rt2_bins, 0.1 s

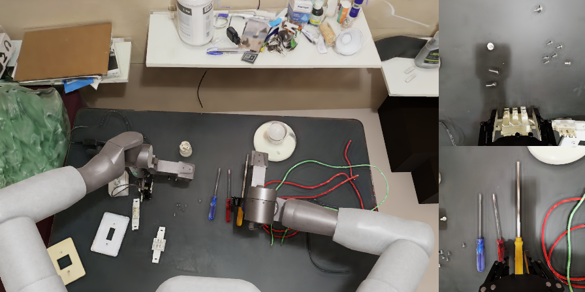R 388 -97 52, 31 11 -95, -17 -97 -17, 26. L 460 183 22, 0 0 -100, -100 9 0, 62. Camera 48 -16 1198, 42 -1 -91, -2 -100 0

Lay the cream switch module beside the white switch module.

0 128 128 128 128 128 128 158 128 128 128 128 128 128 46
